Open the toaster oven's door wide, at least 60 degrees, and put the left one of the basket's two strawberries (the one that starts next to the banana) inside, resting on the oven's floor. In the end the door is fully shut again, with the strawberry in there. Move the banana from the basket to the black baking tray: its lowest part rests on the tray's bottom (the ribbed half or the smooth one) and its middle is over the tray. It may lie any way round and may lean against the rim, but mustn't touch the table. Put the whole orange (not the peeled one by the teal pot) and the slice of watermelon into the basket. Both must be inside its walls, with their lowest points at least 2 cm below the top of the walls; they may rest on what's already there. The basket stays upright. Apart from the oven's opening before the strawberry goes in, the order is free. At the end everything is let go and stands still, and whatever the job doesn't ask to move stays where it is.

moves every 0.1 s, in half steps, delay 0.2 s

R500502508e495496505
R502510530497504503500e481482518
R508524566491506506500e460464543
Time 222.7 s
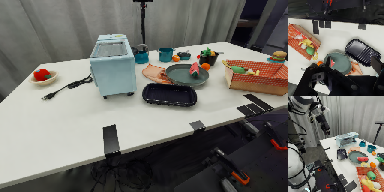C539 R563498322519595523408526470088e623440213

R520542610486512511500e438444575
R539564655483518514500e417426610
R565586689479522519500e407418649
R594606709478528521500e411418685
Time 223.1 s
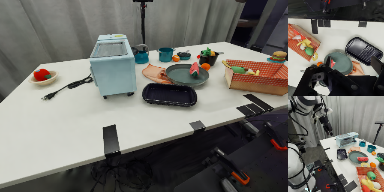C539 R565502333516597520406521473088e618436219

R628626716478532523500e425430714
R595596658483524518500e451452670
R620610648485528517500e469468680
R649622640489532517500e491484686
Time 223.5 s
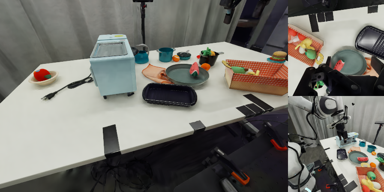C539 R580517357510599510402512485088e609428237

R694646634491536516500e509498696
R654614600493528514500e512504653
R667624581494528511500e526516652
R665622563496528509500e538526641
